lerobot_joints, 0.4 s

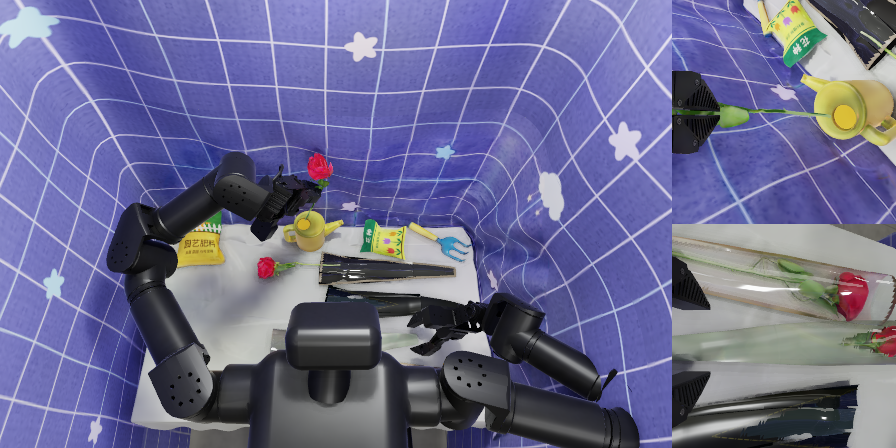R joints -76 -109 109 -146 -20 17 48, 199 -236 66, -3 49 -87, 100 5 -1, 59. L joints -95 37 -65 -102 -55 -71 -53, 521 42 328, 60 -40 -70, 69 70 19, 3. Camera -101 -5 1235, 50 -1 -87, 0 -100 1
{"right_j1.pos": -75.8, "right_j2.pos": -108.8, "right_j3.pos": 109.3, "right_j4.pos": -145.6, "right_j5.pos": -20.5, "right_j6.pos": 17.4, "right_j7.pos": 48.1, "right_grip.pos": 55, "left_j1.pos": -94.5, "left_j2.pos": 36.8, "left_j3.pos": -64.6, "left_j4.pos": -101.8, "left_j5.pos": -54.9, "left_j6.pos": -71.3, "left_j7.pos": -53.5, "left_grip.pos": 3}

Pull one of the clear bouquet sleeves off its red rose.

{"right_j1.pos": -63.5, "right_j2.pos": -107.0, "right_j3.pos": 98.2, "right_j4.pos": -145.1, "right_j5.pos": -23.6, "right_j6.pos": 15.4, "right_j7.pos": 43.9, "right_grip.pos": 55, "left_j1.pos": -94.5, "left_j2.pos": 36.8, "left_j3.pos": -64.6, "left_j4.pos": -101.8, "left_j5.pos": -54.9, "left_j6.pos": -71.3, "left_j7.pos": -53.5, "left_grip.pos": 0}
